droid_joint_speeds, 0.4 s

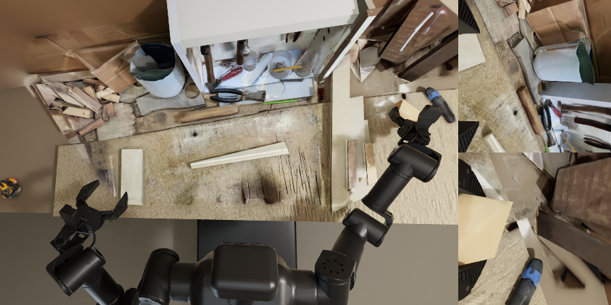R joints -28 -31 -26 -77 0 65 23, 572 -649 44, 66 -23 -72, -33 -94 0, 78. L joints 37 25 82 -146 25 66 -73, 266 459 231, 76 -28 -58, -35 -94 -1, 108. Camera 278 -17 1201, 11 7 -99, 1 -100 -7

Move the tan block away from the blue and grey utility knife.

[-0.04, -0.04, 0.02, -0.10, 0.00, 0.14, 0.02, 0.66, 0.00, 0.00, 0.00, 0.00, 0.00, 0.00, 0.00, 0.00]
